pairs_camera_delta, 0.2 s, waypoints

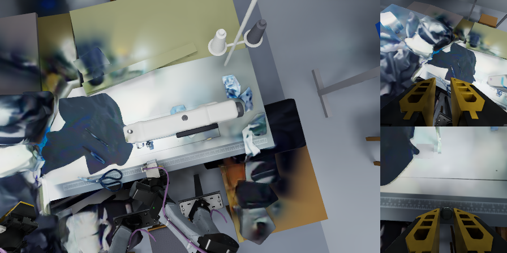R -157 198 894, -15 -46 87, 96 -29 2, 18. L -483 230 536, -45 -50 74, 78 -63 4, 22. Camera 952, 0 -8 -100

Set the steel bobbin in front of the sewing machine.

R: position x=-4 y=-6 z=+6 rotation rx=+2.3 ry=+0.3 rz=+2.9 grip=-18 | L: rotation rx=+0.1 ry=+0.0 rz=+0.1 grip=+1
